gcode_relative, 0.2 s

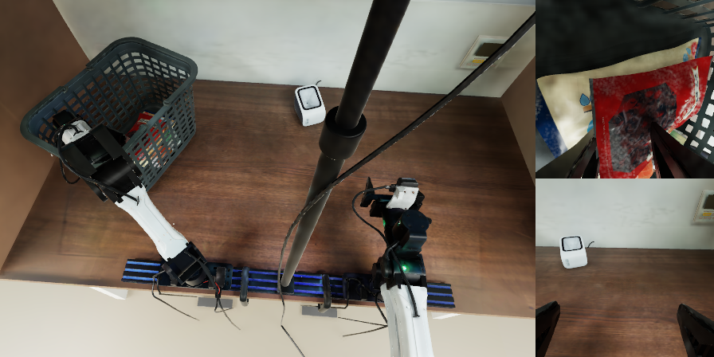R 246 -250 171, 99 -1 -12, -1 -100 0, 95. L 373 531 78, 57 -21 -79, 74 -28 61, 41. Camera -191 47 913, 50 3 -87, 7 -100 1

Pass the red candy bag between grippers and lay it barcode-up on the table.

T1 G91 G1 X0.0 Y0.0 Z0.0 A0.0 B0.0 C0.0 S95.8
T2 G91 G1 X3.2 Y-1.9 Z0.3 A0.1 B-0.5 C-0.1 S22.5
